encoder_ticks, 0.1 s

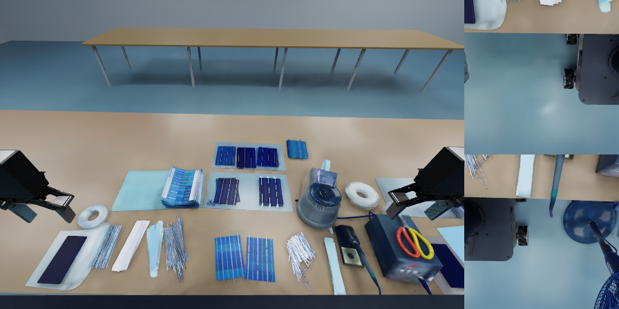R joints 20 5 -111 100 107 29, 367 -434 394, -1 2 -100, -1 -100 -1, 84. L joints -22 6 -111 79 -111 151, 362 436 391, -2 0 -100, 0 -100 0, 84. Torso joints 351. Base. Camera 107 -2 839, 74 0 -68, 0 -100 0
2272,2110,787,3185,3271,2375,84,1798,2117,785,2949,790,3769,84,351,0,0,2048

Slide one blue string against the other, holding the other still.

2272,2110,787,3185,3271,2375,84,1798,2117,785,2949,790,3769,84,351,10,0,2048
